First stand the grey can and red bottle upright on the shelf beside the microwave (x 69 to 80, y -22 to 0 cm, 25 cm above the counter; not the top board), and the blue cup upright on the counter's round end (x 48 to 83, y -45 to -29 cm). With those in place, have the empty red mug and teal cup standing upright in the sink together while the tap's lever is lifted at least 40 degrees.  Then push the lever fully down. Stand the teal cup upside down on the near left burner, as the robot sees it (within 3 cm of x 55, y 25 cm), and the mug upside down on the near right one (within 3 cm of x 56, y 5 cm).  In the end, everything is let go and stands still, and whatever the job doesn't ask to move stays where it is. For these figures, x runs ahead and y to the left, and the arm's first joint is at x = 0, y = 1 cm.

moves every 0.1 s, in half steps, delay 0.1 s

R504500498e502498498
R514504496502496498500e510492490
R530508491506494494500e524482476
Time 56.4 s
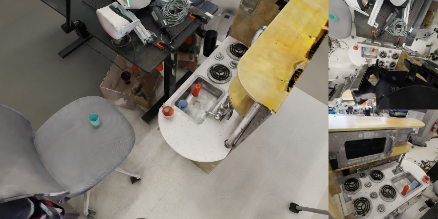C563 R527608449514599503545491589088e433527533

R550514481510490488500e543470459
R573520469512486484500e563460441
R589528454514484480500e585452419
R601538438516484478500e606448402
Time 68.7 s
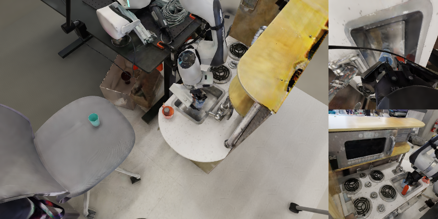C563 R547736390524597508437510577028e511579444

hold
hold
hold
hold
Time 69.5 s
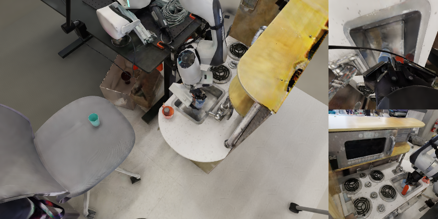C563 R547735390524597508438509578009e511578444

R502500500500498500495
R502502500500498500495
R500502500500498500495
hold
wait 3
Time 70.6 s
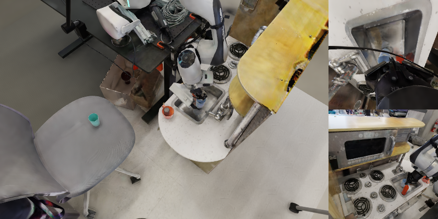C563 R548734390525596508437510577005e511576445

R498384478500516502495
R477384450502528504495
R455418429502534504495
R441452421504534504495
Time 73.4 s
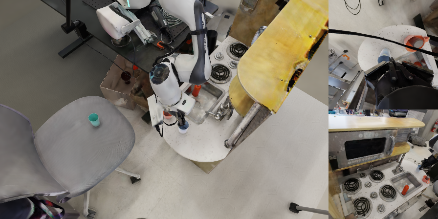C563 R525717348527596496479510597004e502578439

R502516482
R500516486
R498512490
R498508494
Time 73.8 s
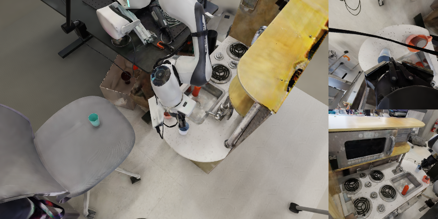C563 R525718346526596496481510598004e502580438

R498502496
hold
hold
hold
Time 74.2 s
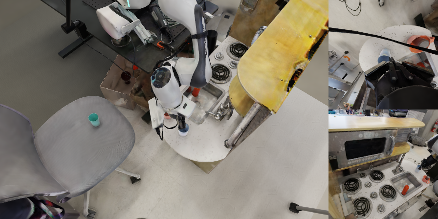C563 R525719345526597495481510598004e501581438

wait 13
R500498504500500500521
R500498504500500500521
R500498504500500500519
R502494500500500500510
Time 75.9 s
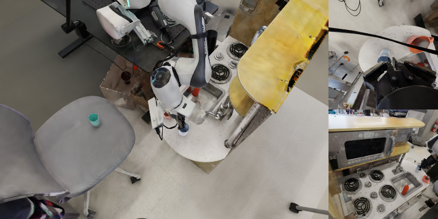C563 R525719346526597496481509598020e501581438

R502476498
R504458498
R498428496504494500500
R492402498508488500500
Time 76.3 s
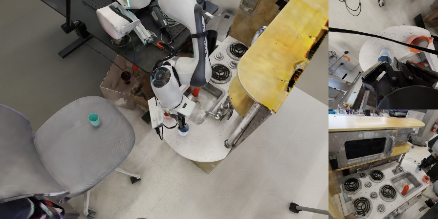C563 R525717345526597496480509598025e501580438

R480400498516476500500
R472408496522468498500
R468430493526462496500
R466450485526458494500
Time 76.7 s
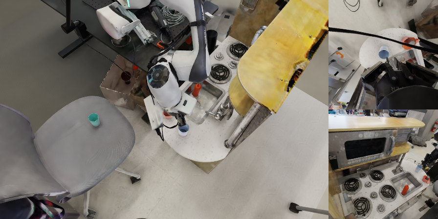C563 R522704346525597508468500595025e498574439

R464472485524454490500
R466490485522452488500
R470512491518450482500
R476526496516450478500
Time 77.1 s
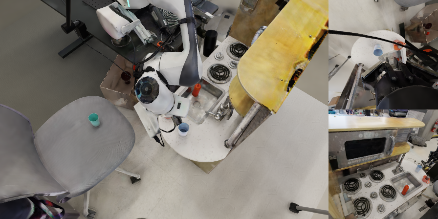C563 R514696348524593528448488585025e491577435

R478536504514450474500
R478540510514450472500
R480542512511454470500
R484540510508458472500
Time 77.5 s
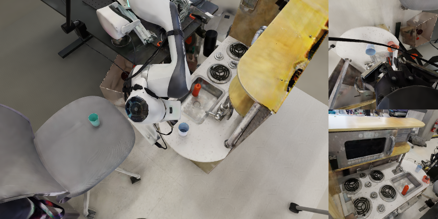C563 R509699352526586543429487569025e484588431

R488536508504464474500
R498526498500474480500
R502522496500480482500
R504516496500482484500
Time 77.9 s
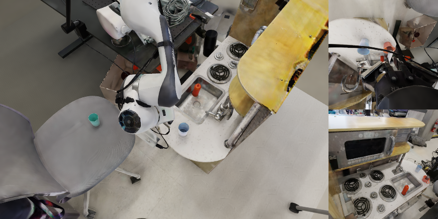C563 R505703356527581552418491557025e479599429

R504516498498484484500
R502518498498484486500e476566504
R502518500498484486500e476568504
R502516500498486484500
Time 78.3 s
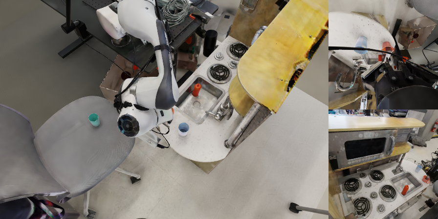C563 R504705358527579555414493551025e476604429

R502516498498488486500
R504514494498490488500e482568508
R506510490496494490500
R510508488494496492500e492548508
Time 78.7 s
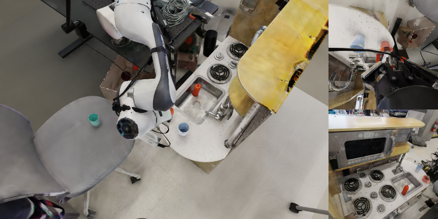C563 R502706359527577558412496547025e474609429

R510506486496500494500
R510504488496500494500e500530506
R512504490496498494500e500528506
R510504488496500496500
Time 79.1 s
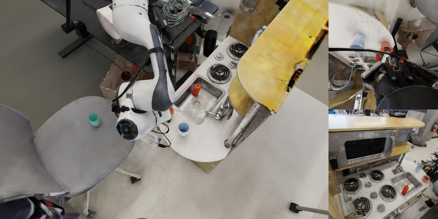C563 R503707359527576558411497545025e473612429

R506498484
R504492484e506504502
R504490488e508494500
R506492494e510486498
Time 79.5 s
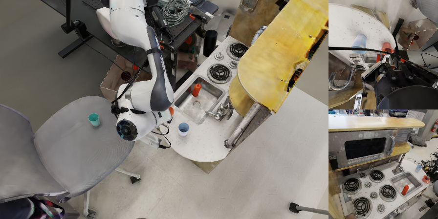C563 R503708358529577557411499546025e472616430

R506496498e510482496
R506500504e512482496
R506502506e514480496
R506502504e514480496
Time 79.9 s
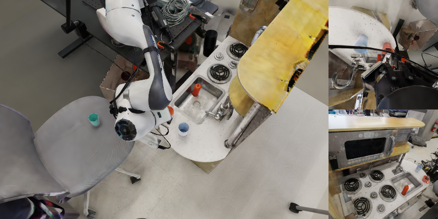C563 R503707357529577557411500546025e472617430

R504500502e514478496
Re512478496
Re512476496
Re510478496
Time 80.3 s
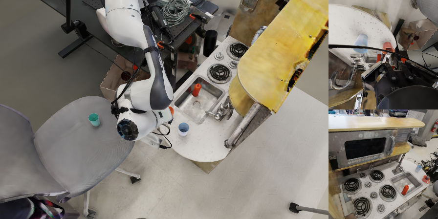C563 R504707358529577557411499546025e472617430

Re510478496
Re512478496
Re512478496
Re512478496
Re512478496
R504502504e500494498
R508506510504500500500e502492498
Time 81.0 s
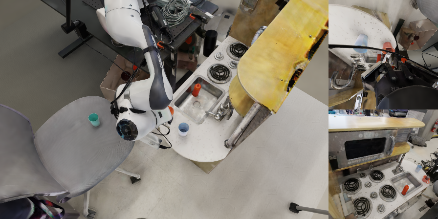C563 R504707358529577557411500546025e472617430

R516510520506500498500e504488498
R517516530510502498500e506482496
R515518534512504498500e510472494
R513514532512508498500e514462492
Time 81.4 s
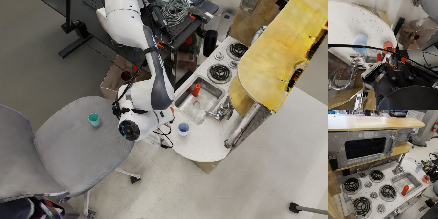C563 R505708360529576559411499546025e472617431

R504506520508512498500e518448490
R490492504504514500500e522434488
R474476484498516502500e520426488
R465466469494518500500e518426488
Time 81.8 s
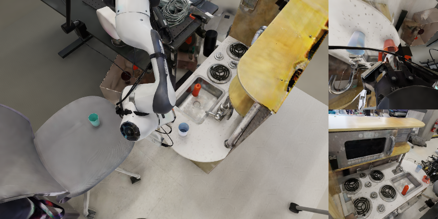C563 R508711363534572561414497551025e474616430

R463462465492518498500e514430490
R466468471492514498500e512440492
R476476482494510498500e512450494
R486484490496506498500
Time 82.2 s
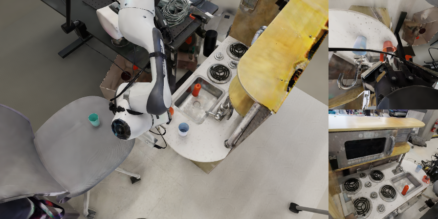C563 R504708359537574557418497557025e475611429

R492488492496506496500
R492490492496504496500
R492490490496504496500
R490492492496504498500
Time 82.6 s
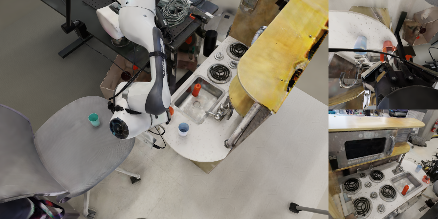C563 R504707359538574556418498557025e476609429

R490498498
R494504504
R498506508
R500508506
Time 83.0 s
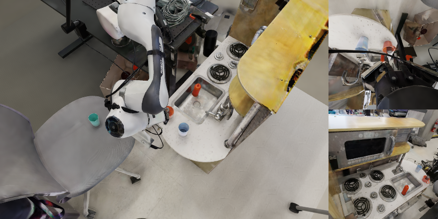C563 R503706358539574554419500559025e476606429

R502506502
hold
hold
hold
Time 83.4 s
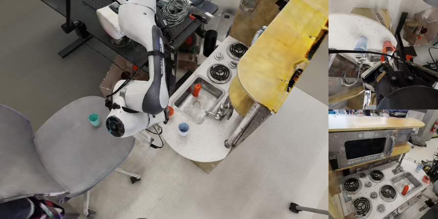C563 R503706359539574554419499559025e477605429

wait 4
R502504500500500500525
R502510502500500500525
R504516506500500500522
R506522508500500500512
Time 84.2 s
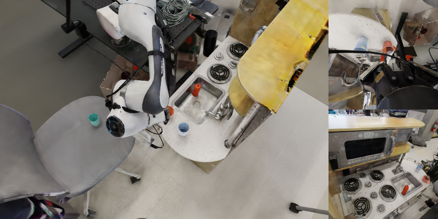C563 R503706358539574554419500559043e477606429

R508526512
R510530514
R510530516
R510530516
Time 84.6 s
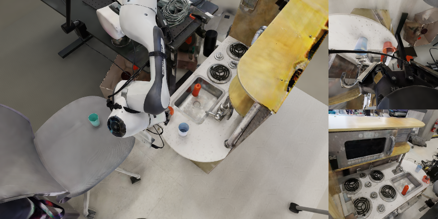C563 R504708359539575554419499559050e477606429

R510530516
R508526516e496494498
R508526516e494494498
R506524518
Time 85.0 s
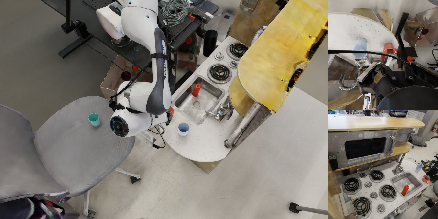C563 R505712360539575554419500559050e478606429

R502516518
R502514518
R502514520
R502516520
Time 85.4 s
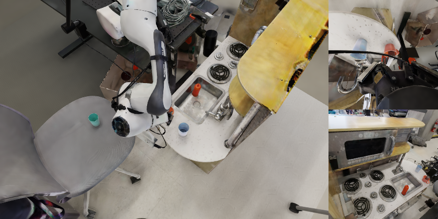C563 R507714361540574553420501560050e478607429

R502518522
R502518522
R502520524e496486498
R502516522e494486498
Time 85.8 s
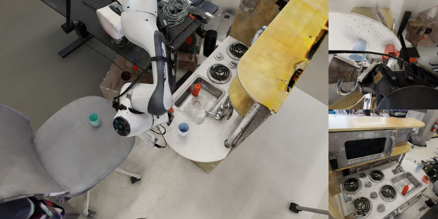C563 R507717362541574553420501560050e478607429

R500510520
R498500514
R496494512
R496494512
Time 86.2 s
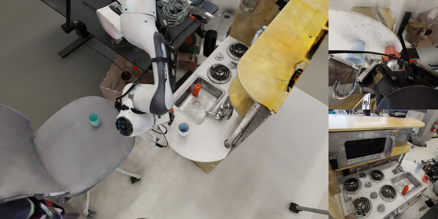C563 R508719363540574553419501559050e477607429

R496494512
R498496510
R498496508
R498498504
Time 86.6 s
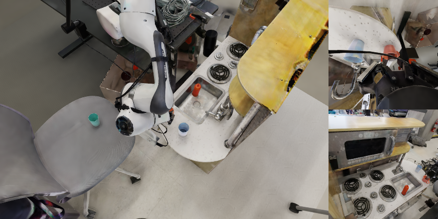C563 R508718364539574554419500558050e477606429

hold
hold
hold
hold
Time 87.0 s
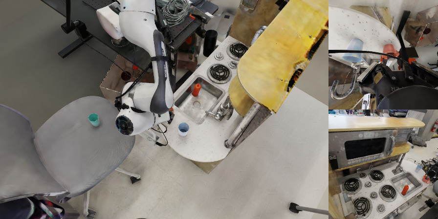C563 R507718365539574554419499559050e477605429

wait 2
R500502500500500500460
R500502500500500500460
R500502500500500500460
R500502500500500500464
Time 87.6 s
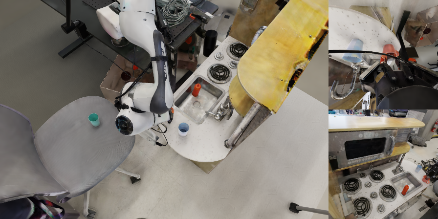C563 R507718365539574554419499559032e477605429

R500502500500500500473
R500502500500500500475
R500502500500500500475
R500502500500500500475
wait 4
R502486500
R504472500
R506442500
R508412504
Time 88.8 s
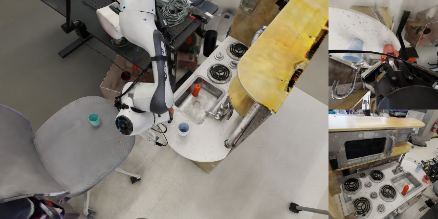C563 R507717364539574554419500559025e478603429

R530384517502512500490
R549368531502522500490
R575368549502536500490e527298536
R593374564502546500490e529288555
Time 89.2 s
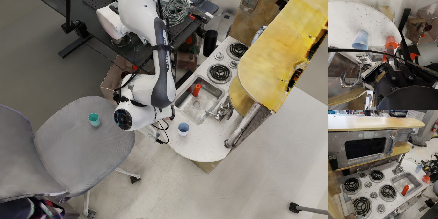C563 R511705363542575551423500563025e480591430

R601378580502552498490
R598382588502554498490
R594384590502556498490
R590386588502558500490
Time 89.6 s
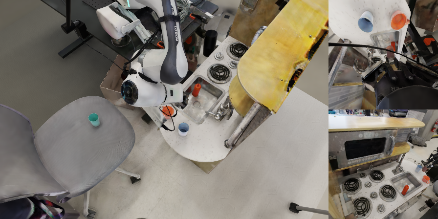C563 R527689368553575540440500580025e484567437

R585388580502558500490
R581392573502558500490
R575396563500558500490
R571402555500558500490
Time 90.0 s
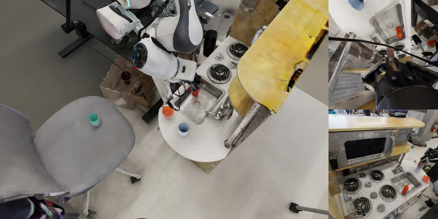C563 R543675376562574525464499593025e487548449

R565410545500558500490
R561416535500558500490
R554426523500558500490
R550434511500558500490
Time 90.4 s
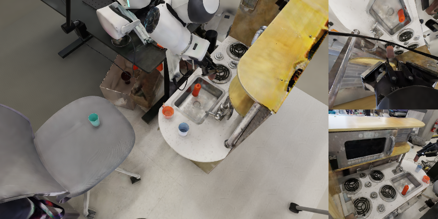C563 R555664381566575506491500600025e489537461

R548444497500558498490
R546450487500558498490
R555460471502550498490
R557470461502540498490
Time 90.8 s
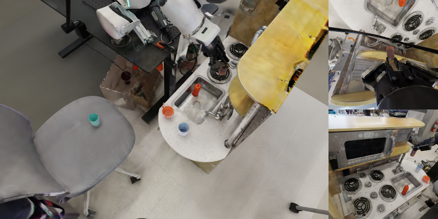C563 R564656380565575487519500598025e491532469

R557476453500532498490
R547484451500524498490
R539502451500516498490
R533516453500510498490
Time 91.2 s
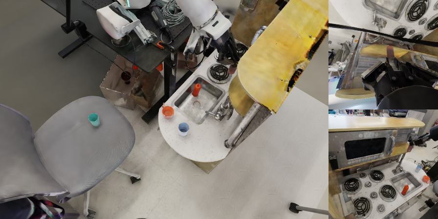C563 R571652377563575479533499594025e494532470

R529524455498508500490
R527526456498506500490
R527522460
R527516464
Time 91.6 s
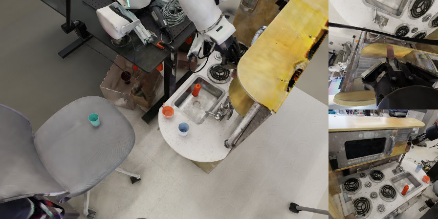C563 R574655374562575478535499594025e497535467

R525514466
R523512468
R523512468
R518510472
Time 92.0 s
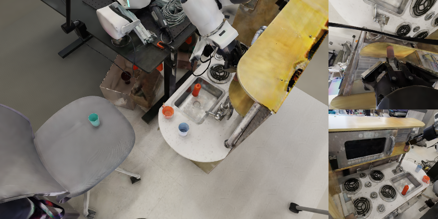C563 R576656372563575478535499594025e498537465

R514506476
R510504478
R508502480
R508502482
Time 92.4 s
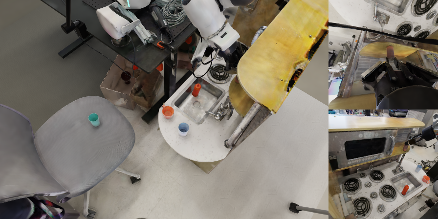C563 R577657371563575478535499594025e499539465

R508502482
R506504484
R504504488
R502504492
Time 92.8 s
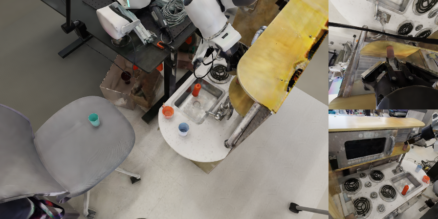C563 R578657369562575476536499593025e500539464

R498502496
hold
hold
hold
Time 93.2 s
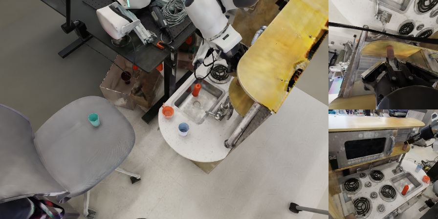C563 R579657368562575476536500593025e500540464

hold
hold
hold
hold
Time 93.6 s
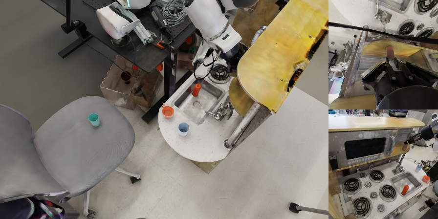C563 R579657368562574476537499593025e500540464

hold
hold
R500500504
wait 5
R498500504500500500521
R498500504500500500521
R498500504500500500521
R498496502500500500513
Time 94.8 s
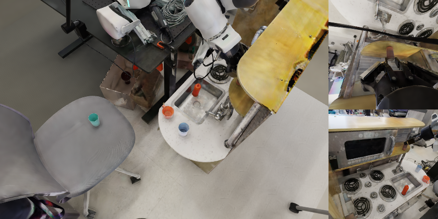C563 R578658369562575476537499593038e500540464

R488482504
R478470508
R454456521
R435444535
